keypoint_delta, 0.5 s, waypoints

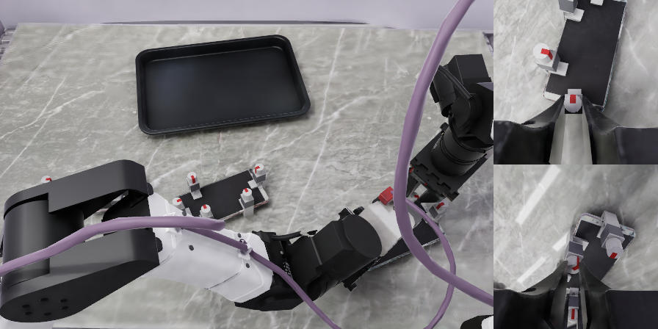R 276 635 383, 8 97 24, 67 12 -73, 14. L 180 666 304, 66 49 57, 60 10 -79, 16. Camera 711, 0 82 57, 100 0 0

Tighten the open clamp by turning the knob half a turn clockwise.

R495509516535509451477503450 L500500500491498512511501486
